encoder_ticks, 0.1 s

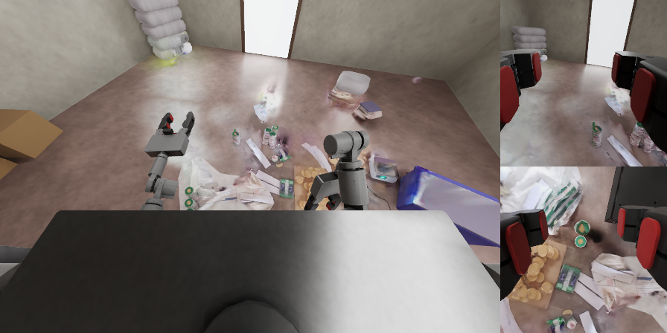R joints 125 -110 81 86 -15 -139 -2, 323 -373 731, -26 -6 -96, -22 98 0, 106. L joints -83 -107 90 -93 45 -1 -31, 813 410 950, 100 0 -6, 0 -100 0, 106. Torso joints 592. Base. Camera 136 1 1503, 51 0 -86, 0 -100 0
3469,794,2972,3030,1881,463,2020,106,1099,834,3072,991,2558,2040,1696,106,592,0,0,2048

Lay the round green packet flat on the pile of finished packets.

3469,794,2972,3030,1881,463,2020,106,1099,834,3072,992,2558,2040,1697,106,592,9,1,2055
